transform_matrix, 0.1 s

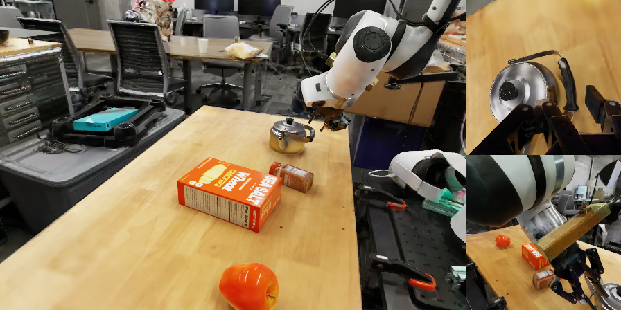R 357 -288 108, 21 -65 -73, -89 17 -42, 32. Camera 346 573 423, 26 -85 -46, -95 -31 4
matrix: -0.394 -0.894 0.214 0.357 -0.738 0.169 -0.653 -0.288 0.547 -0.415 -0.726 0.108; gripper: 0.032

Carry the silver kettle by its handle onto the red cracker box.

matrix: -0.402 -0.876 0.267 0.353 -0.699 0.106 -0.707 -0.272 0.591 -0.471 -0.655 0.103; gripper: 0.033
